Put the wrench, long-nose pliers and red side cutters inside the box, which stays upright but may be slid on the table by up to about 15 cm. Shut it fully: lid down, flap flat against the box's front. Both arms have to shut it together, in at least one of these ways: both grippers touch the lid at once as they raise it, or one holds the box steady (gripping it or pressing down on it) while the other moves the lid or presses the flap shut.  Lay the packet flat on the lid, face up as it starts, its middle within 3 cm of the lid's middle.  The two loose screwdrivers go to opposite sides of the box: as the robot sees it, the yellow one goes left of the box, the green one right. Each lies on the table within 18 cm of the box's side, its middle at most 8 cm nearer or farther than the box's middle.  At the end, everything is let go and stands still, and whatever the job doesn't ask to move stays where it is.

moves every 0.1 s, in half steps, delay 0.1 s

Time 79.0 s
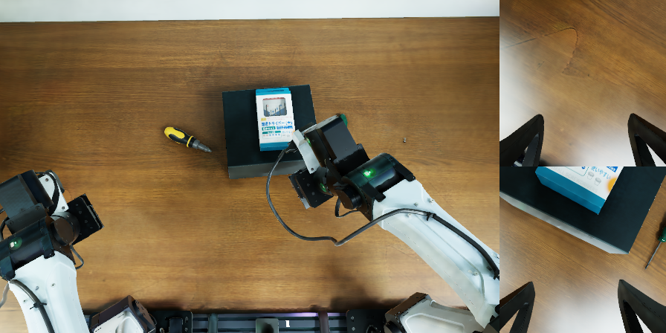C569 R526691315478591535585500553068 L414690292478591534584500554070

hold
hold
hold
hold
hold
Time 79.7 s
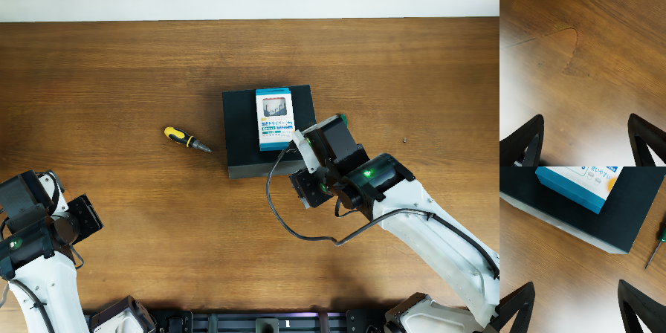C569 R526691315478591535585500553068 L414690292478591534584500554070

done
